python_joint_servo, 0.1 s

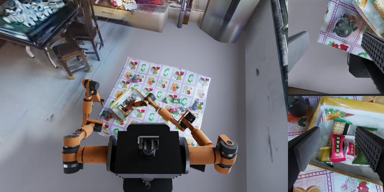R joints 147 -106 -142 -52 44 61 -12, 489 203 116, 30 57 -77, 88 -47 -1, 51. L joints -120 -87 103 -109 -13 138 -21, 453 408 209, -2 1 -100, 1 -100 -1, 72. Camera -143 2 1418, 49 2 -87, 1 -100 -2
right.servo_j([2.565, -1.842, -2.473, -0.910, 0.763, 1.069, -0.209])
right.gripper.move(0.051)
left.servo_j([-2.088, -1.518, 1.801, -1.905, -0.234, 2.408, -0.359])
left.gripper.move(0.072)

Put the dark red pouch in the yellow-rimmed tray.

right.servo_j([2.567, -1.841, -2.472, -0.921, 0.753, 1.074, -0.201])
right.gripper.move(0.054)
